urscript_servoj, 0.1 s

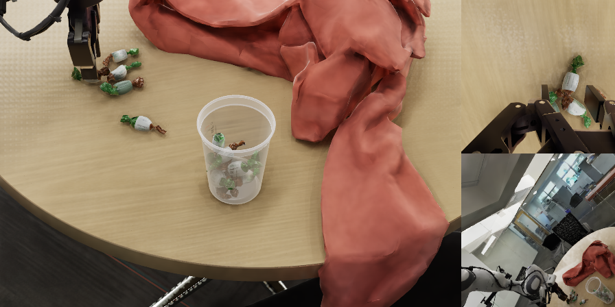R joints 53 64 -19 -95 36 153 37, 511 339 46, -2 -2 -100, 44 90 -3, 43. Camera 295 -461 768, 32 58 -75, 88 -47 1
servoj([0.9277, 1.1249, -0.3252, -1.6622, 0.6261, 2.6635, 0.6444])
rq_move(130)

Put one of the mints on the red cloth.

servoj([0.9276, 1.1611, -0.3120, -1.6352, 0.6542, 2.6992, 0.6756])
rq_move(129)
